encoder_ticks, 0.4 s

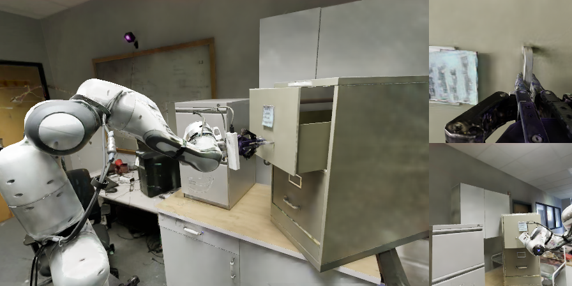R joints -15 -11 -3 -127 -139 143 53, 623 -259 534, 76 -65 6, 4 -4 -100, 10. Camera -180 -548 744, 81 53 -24, 54 -84 -4
1882,1918,2018,603,464,3673,2653,10

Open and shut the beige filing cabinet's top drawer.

1876,2053,1989,757,420,3697,2693,0
